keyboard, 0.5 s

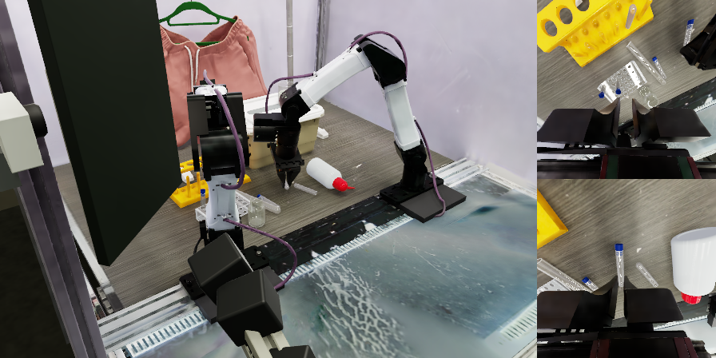R 47 688 1119, -7 93 37, 97 -1 23, 11. L -118 594 1001, 4 89 45, 99 -10 12, 24. Camera 723, 0 52 85, 100 0 0

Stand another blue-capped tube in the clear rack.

R> a17 r32 s47 i13 q15 j3 x11 L> d18 r21 w3 k9 q6 l12 z8
